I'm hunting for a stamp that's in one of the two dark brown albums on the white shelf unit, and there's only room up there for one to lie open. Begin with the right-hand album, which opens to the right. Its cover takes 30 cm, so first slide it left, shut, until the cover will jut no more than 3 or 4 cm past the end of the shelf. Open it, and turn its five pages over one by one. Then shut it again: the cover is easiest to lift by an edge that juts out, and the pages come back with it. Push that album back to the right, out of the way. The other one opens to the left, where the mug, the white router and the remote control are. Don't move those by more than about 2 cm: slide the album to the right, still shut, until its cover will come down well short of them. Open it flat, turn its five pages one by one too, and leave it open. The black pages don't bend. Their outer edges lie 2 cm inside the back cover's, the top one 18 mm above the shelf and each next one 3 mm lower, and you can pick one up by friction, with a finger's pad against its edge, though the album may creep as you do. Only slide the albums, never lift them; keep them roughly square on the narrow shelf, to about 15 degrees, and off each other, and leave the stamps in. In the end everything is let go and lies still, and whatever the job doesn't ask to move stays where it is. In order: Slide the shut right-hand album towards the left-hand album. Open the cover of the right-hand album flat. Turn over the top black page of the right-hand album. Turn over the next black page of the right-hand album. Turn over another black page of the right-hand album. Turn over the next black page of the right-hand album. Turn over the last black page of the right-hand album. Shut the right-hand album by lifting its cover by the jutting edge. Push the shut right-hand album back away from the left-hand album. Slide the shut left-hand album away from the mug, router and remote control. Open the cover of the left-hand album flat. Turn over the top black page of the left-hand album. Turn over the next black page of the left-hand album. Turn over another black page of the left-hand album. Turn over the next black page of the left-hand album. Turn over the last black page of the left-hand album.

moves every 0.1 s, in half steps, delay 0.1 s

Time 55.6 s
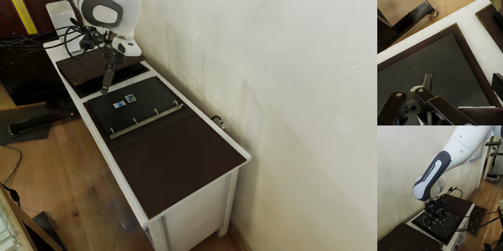C544 R418632437459589481486514598080e383487394

R503536501496506500500
R504536498496506502500
R503536497498506501500
R503536497498506501500
R503538497498506501500
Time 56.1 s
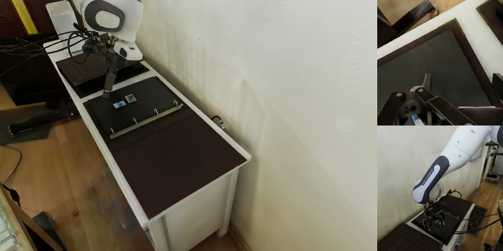C544 R419636437459589480486515598080e384491395

R502534499498506501500
R502528499498506501500
R500522500500506500500
R500518500500506500500
R498516501500506500500
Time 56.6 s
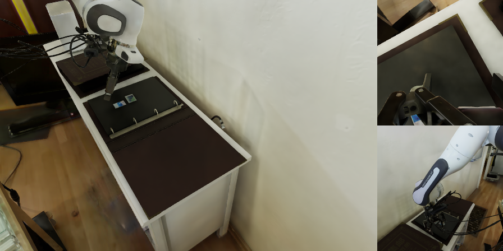C544 R419639437459589480486516598080e385493396

R498516501500506500500
R500516500
R502512499
R502508499
hold
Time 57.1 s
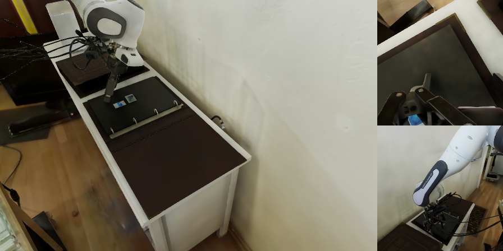C544 R419641437458589481489515598080e385494396

hold
R502496499
R500496500
R497496499
R497498499
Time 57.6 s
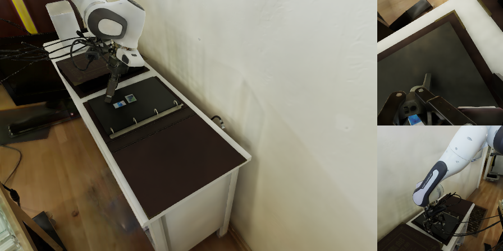C544 R419641437458589481489515598080e385495396

R497498497
R497498497
R497498497
R498498496
R498498496
R498498496
R497498497
R497498497
R497498497
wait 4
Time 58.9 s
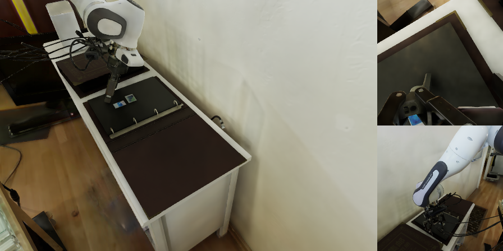C544 R419641437459589481489516598080e385495396

R501498497
R502500495
R506500489498502501500
R511500485
R512498482498504501500
R512498482498504501500
R512498482
R514498481
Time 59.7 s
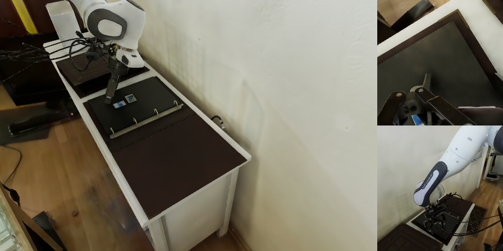C544 R420641436458589481490516598080e385495396

R512496477
R509494476496502500500
R509492476
R507488475
R507486475
R505482476496502502500
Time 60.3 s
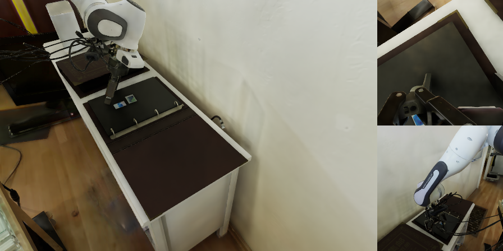C544 R420641435458589481491517598081e385494396

R505480476
R503476477
R504474479497502499500
R504472479
R503470477499502498500
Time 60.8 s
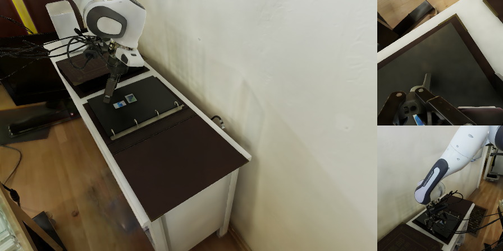C544 R420639434457589481492517598081e385492395

R505470476
R505466476500504500500
R505464476
R506462473
R505458472500504500500
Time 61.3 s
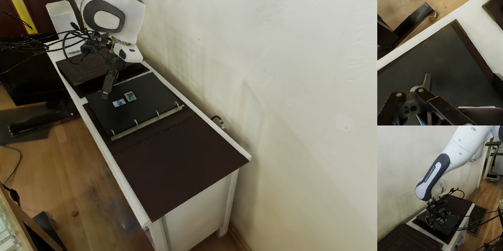C544 R420634433457589483494516598081e384487394

R507454471500506500500
R508450468
R507446466502506499500
R509442466502508499500
R512438462504510498500
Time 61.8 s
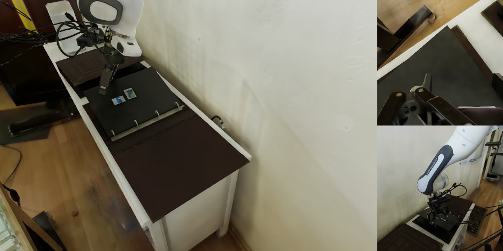C544 R421626431457589486498515599081e383481391

R513436460504510498500
R515432454504512500500
R516432452504514500500
R520432446504516500500
R523432442504516500500
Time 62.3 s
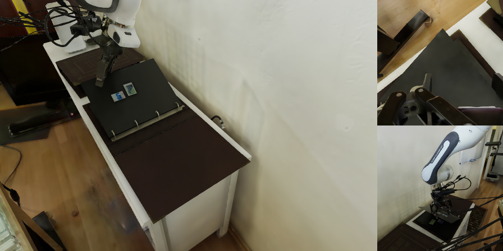C544 R423614426456589492505512599081e382471384

R527434436506518499500
R530436433506520499500e514434431
R530450433504518500500e516446436
R528464438502516499500
R525478446501512497500
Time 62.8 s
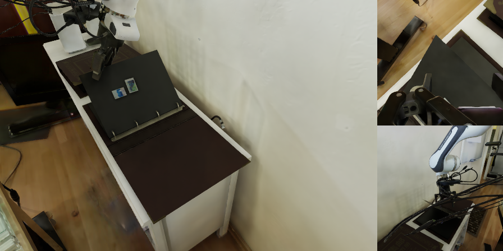C544 R428603418454589502517507598081e383461375

R523488453499508498500
R518498462497504497500
R519502468496502495500
R521504467496502495500
R524502466496502495500
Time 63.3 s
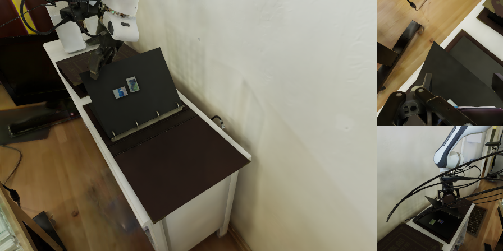C544 R429599414453588506523506597081e384457370

R528502464496504495500
R530502463496504495500
R528502468498502494500
R525500478498500494500
R520500487499498494500
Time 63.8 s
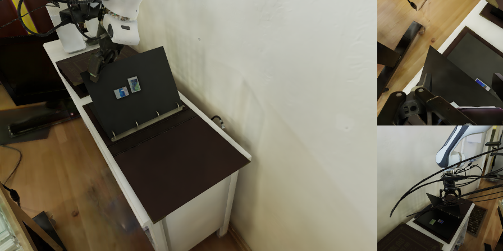C544 R431599410453588507526507596081e385457369

R519498494499496494500
R519498494499496494500
R519498494499496494500
R518496497499498494500
R513496499
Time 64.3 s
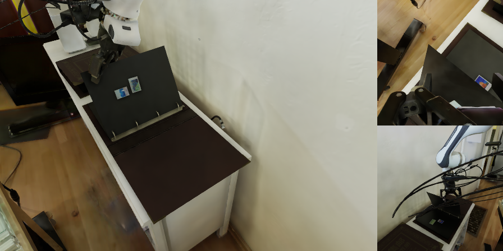C544 R432600408454589506526507596081e385456369

R505496502
hold
hold
hold
hold
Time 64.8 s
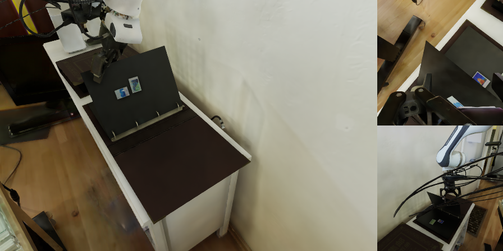C544 R434599408455589506525506597081e386456368

hold
hold
hold
R520496481509488496500
R538490462520476491500
R556486448530464489500
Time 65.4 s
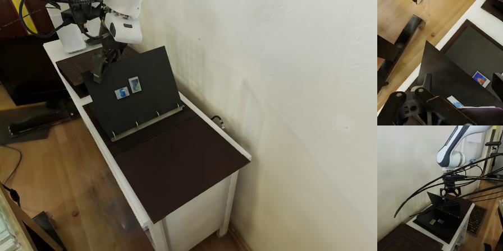C544 R434599408456590506523505597081e386456367

R563482438537460489500
R566482437538458488500
R565484439538458488500
R566490446540458487500
R566496450539456485500
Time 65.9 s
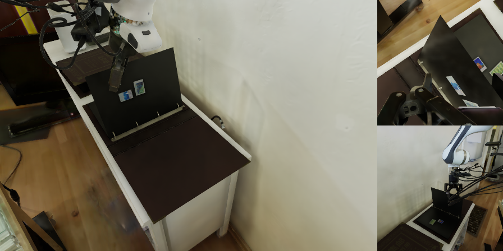C544 R447597396460591514499484599081e391453361

R567504454539456485500
R570508459542458486500
R574518464538462488500
R580526464533466490500
R563528475524474494500
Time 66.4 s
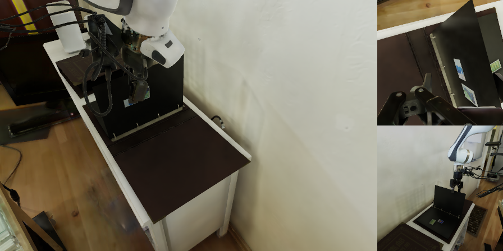C544 R459597384464590525473465589081e398454356

R559546479517480499500
R556562483512484502500
R559576479510484502500
R552570484508488503500
R549576483505488502500
